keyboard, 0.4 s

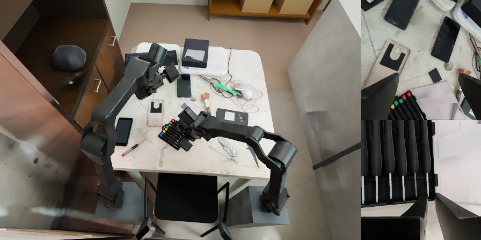R 53 840 418, -16 90 41, 61 -24 75, 9. L -83 658 543, 12 87 48, 86 -33 38, 70. Camera 866, 0 87 50, 100 0 0

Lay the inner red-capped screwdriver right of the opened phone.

R> a3 f3 i1 j1
